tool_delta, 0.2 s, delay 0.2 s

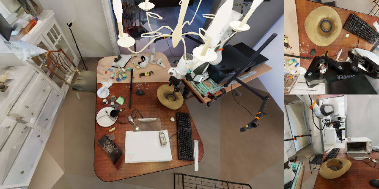R 266 868 622, -14 99 -8, 31 -4 -95, 83. Camera 1195, 0 84 55, 100 0 0

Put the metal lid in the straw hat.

R507532555501502504499
